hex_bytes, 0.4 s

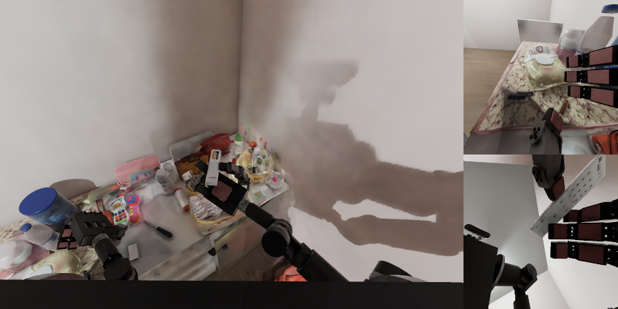R -62 489 398, -13 -64 76, -98 -2 -19, 14, tips -25 91 162, -23 132 159, -38 118 105, -36 140 84. L -543 796 239, -9 94 34, 100 10 -1, 59, tips -23 -98 158, -18 -159 171, -29 -180 147, -28 -199 119. Base. Camera 862, 1 73 68, 100 -1 0

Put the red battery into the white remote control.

800800800800800800E528008008008008008008008008008008008007F57FA8238037FD7FA77880080080081F7BA8378347AF8398307B3832800800800
